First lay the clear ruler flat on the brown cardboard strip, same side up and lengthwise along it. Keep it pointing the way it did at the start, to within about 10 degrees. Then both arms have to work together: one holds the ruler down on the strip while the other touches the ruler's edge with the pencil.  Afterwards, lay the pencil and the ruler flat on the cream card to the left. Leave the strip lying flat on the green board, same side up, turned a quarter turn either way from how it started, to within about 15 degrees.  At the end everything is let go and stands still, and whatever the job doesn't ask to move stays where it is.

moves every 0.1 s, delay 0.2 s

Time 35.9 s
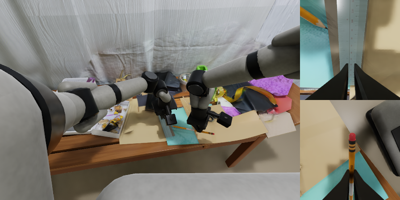C546 R553633335520597487451499413006e576525302 L518646361499600500403499477008e461560304

R504500499
R503500499
hold
hold
hold
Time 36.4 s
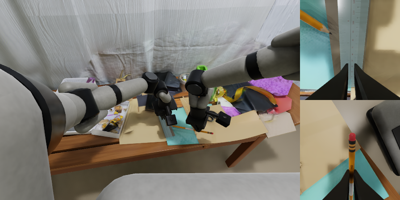C546 R553633335521597488451499413006e576526303 L518646361499600500403499478008e461561304

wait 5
R500502500
R500505500 L500500500
R500504500
R500504501 L500500500
R500504502 L500500500
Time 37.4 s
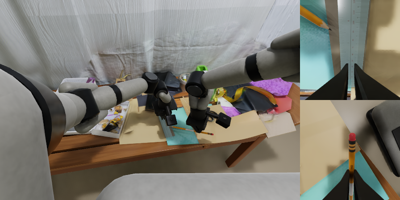C546 R553635335521597487451499413006e576527303 L518647361499600500403499478008e461561304

R500504501
hold
hold
R499500502
R499500502
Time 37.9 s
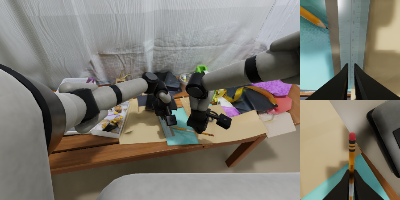C546 R554636335522597487451499413006e576528303 L518647361499600500402499478008e461561304

hold
R498500500
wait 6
R497499499
R495499499
R493499498
R493499497
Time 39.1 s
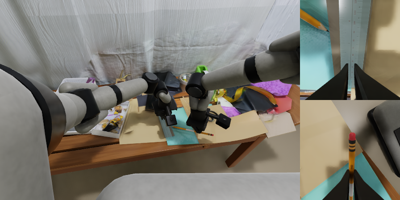C546 R554636335521597488451500413006e576528303 L518647361499600500403499478008e461561304

R492498498
R494498497
R498498498
R500498498
R500498498
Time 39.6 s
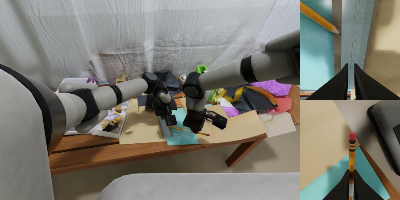C546 R551636335521597489451500413006e575529303 L518647361499600500403499478008e461561304

R500498498
R500498498
R500498498
hold
hold
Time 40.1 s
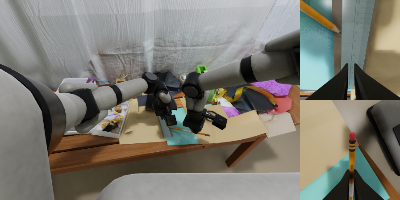C546 R551636335521597488451500413006e575529303 L518647361499600500403499478008e461561304

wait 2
R511493501501503501495
R522487502502506502495
R534490504503511503495
R542494509505514504495
R534499505504512504495
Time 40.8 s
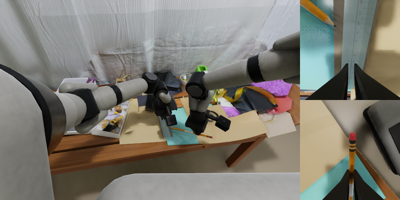C546 R554635333518597487447498415006e579527302 L518647361499600500403499478008e461561304

R532499503504512504495 L500496500
R533499504505513504495 L500492500
R528499504505511504495 L499491501
R534499504505512503495e523499484 L498493501
R532499504505513503495e522501484 L496496502
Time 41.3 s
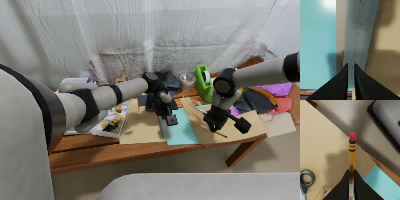C546 R570633335509599490430499429006e590524295 L519646360500600500402500478008e461561304

R531501502504512503495 L497497502
R520502500502507501495 L497497502
R514500501502505501495 L497497502
R514499504503505502495 L498497502
R515499504504506502495
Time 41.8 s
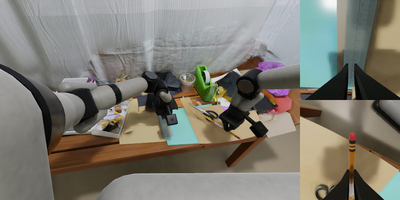C546 R583633336504600495419500442006e599524289 L519645361500600500402500478008e461560304

R516500501502506501495
R512500501502504501495
R509500503502503501495
R509499502502504501495
R510499502502504501495e508503494
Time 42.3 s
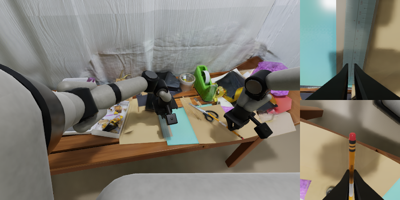C546 R588633337501600498415500448006e601523287 L518645361499600500402499478008e461560304

R511499502502504501495e509503493
R509501499 L500500500500500500535
R506502496 L500500500500500500535
R504501498 L500500500500500500522
R503500499 L500499500500500499505
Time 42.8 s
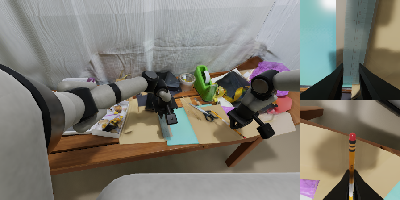C546 R590633338498600500412499453006e603524285 L518645361499600500402499478030e461560304

R504500499
R503500499
R503500499
R502499499
R502500499
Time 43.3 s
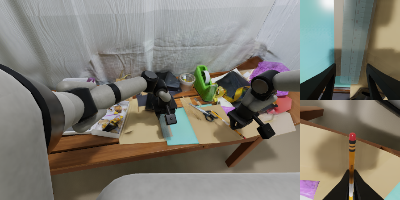C546 R590633338499600501412499452006e603524285 L518645361499600500403499478043e460560304

R502499499
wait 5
L500502500500504500500
L500505500500509500500
L499504501500506501500
L503502502
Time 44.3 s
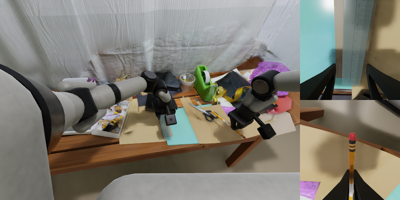C546 R591633338499600500412499453006e603524285 L518646360500600499402500482043e461560304

L504502502
L502501502
hold
hold
hold
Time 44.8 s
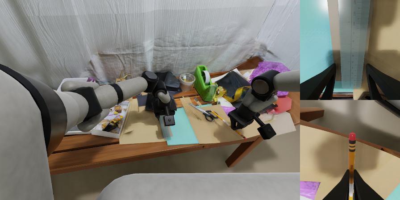C546 R591633338499600500412499453006e604524285 L518647361500600499401500485043e463560304

L501500500500501501475
L501500500500500500475
L501499500500500500486
L499499501500500500489
L499500500500500500489
L500499500500500500489
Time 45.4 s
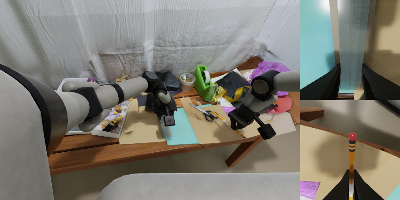C546 R591633338499600500412499453006e604524285 L518647361500600499401500485030e462560304

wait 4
L495488499500498500490
L489478498500497500490
L472483500501493501490
L459495502501489502490
L454503499499487502490
L470503498499492502490
L475505501499493501490
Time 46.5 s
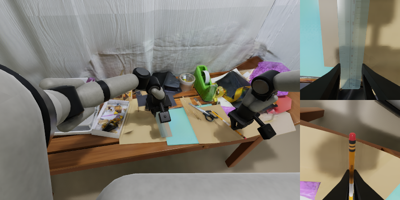C546 R591633338499600500412499453006e604524285 L509641361501600501403501475030e453557302

L473508503500491500490
L472508504500491500490
L482510502499495500490
L496511501
L503507499
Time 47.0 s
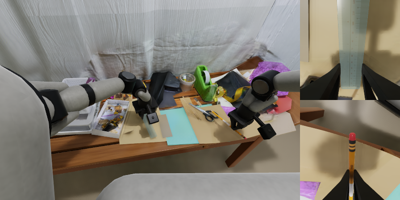C546 R591633338499600500412499453006e604524285 L495645362498600500407499462030e446557299

L504502499
L501499501501500500514
L500498502501500500509
L499499501500500500506
hold
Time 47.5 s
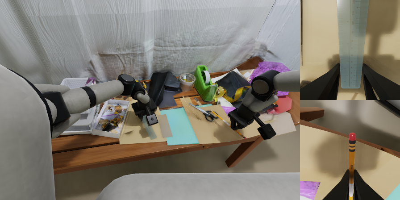C546 R591633338499600500412499453006e604524285 L496648361500600499408499461035e447558299

hold
L500498501
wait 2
L501488500
L501477500
L513477495501504501506
L522484490501507502506
L518494489499505501500
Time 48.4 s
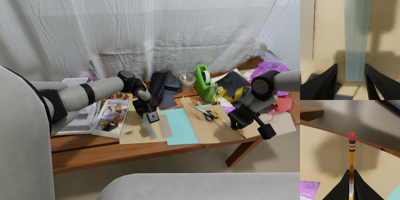C546 R591633338499600500412499453006e604524285 L497642362501600500407501463039e446557299

L522497489499506500509
L527497487499508500509
L527497487499508500506
L527497489500507500509
L520498491500506501508
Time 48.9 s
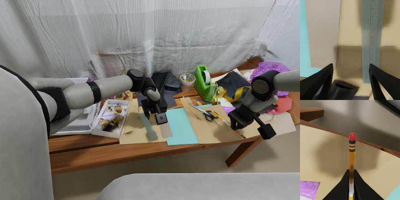C546 R591633338499600500412499453006e604524285 L508640357501600500404501473051e448556300

L518499491500506501505
L516498492500505501500
L511499493500504502500
L506503495
L502506498
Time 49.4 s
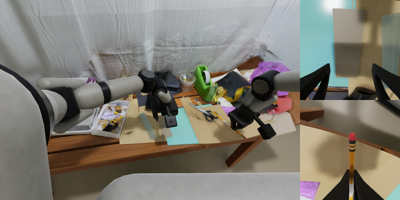C546 R591633338499600500412499453006e604524285 L518639353501600500402501482059e452557301

L500508498
L500510496
L501509496
L502509496
L501506497
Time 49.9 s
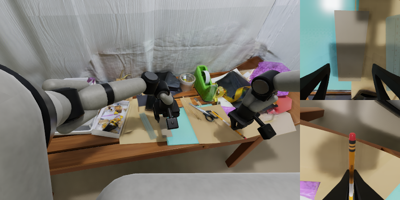C546 R591633338499600500412499453006e604524285 L519641353500600501401500483059e454558302

L500503497
L500501497
L500501498
L500501498
L500501498
L500501498
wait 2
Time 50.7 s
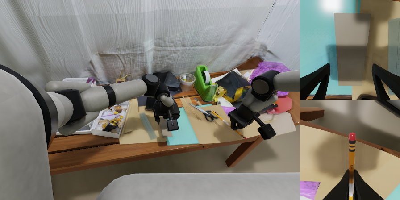C546 R591633338499600500412499453006e604524285 L519643353499600500401499483059e455559302

hold
L500503499
L500506499500501500500
L500508499
L500507499
L501506500
L500506500
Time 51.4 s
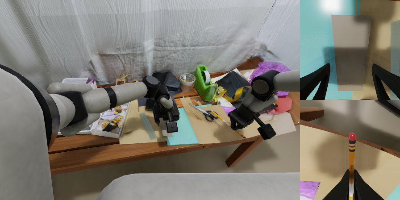C546 R591633338499600500412499453006e604524285 L519646352499600500401499484059e456560302

L500504500
hold
hold
hold
hold
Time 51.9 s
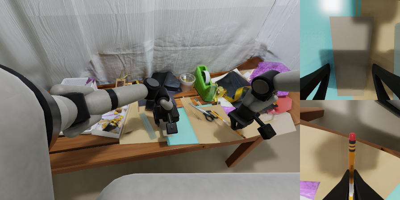C546 R591633338499600500412499453006e604524285 L520648352499600500401499485059e457561302

L500500500499500500473
L500500500499500500473
L498500500500500500486
L498499500500499500490
L498499499500499500490
L498500500500500500490
